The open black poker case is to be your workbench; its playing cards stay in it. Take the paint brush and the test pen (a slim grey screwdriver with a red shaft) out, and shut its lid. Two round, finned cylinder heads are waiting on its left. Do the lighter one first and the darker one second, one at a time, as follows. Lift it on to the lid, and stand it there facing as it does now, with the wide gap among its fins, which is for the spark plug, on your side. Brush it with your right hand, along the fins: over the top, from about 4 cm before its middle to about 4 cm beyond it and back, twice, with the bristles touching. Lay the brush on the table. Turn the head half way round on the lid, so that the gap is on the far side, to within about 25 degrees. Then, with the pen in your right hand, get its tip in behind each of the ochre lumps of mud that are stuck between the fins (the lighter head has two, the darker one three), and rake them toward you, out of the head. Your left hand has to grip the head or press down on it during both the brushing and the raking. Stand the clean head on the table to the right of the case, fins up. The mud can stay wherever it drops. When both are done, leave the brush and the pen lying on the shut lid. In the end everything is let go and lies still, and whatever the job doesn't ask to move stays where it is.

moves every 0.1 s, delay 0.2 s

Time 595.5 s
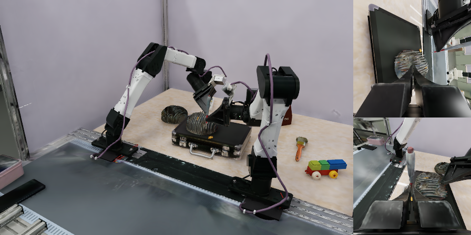C525 R528618519405502531530486594004 L534631550548544424460434437000

R494485537501513502497 L496513508506501503500
R495485550498517504497 L497512508506501503500
R496486558496520505497 L496513508507501503500
R498487558496521506497 L497512508507501503500
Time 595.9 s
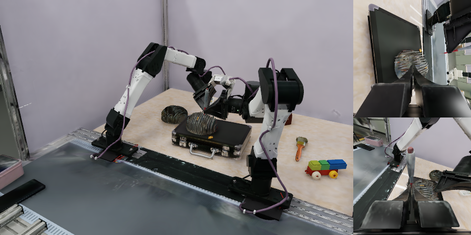C525 R525613523406499534533480592004 L534631550548544424460434437000

R500488546498518505497 L496513508506501503500
R502489543498517505497 L496513508506501503500
R502490539498516504497 L496513508506501503500
R501490536499513504497 L496513508506501503500
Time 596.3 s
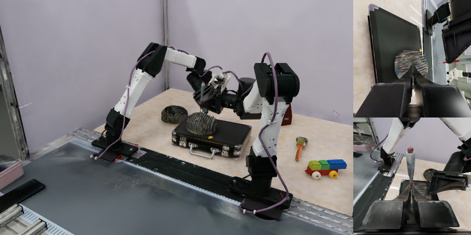C525 R523612533411498546546487588004 L534631550548544424460434437000

R502496528498510502497 L496513508506501503500
R504502521497508501497 L497512508507501503500
R505506517497506500497 L497513508506501503500
R504507516497505500497 L497513508506501503500
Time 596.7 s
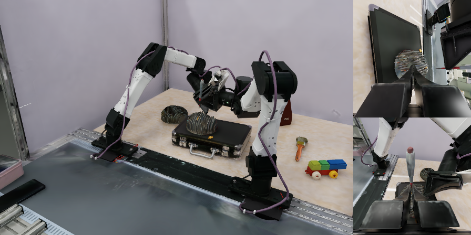C525 R522612539415498552552491585004 L534631550548544424460434437000

R504508515496505500497 L497512508507501503500
R504508515496505500497 L497512508507501503500
R504507514496505500497 L496513508506501503500
R504509514496504499497 L497513508506501503500
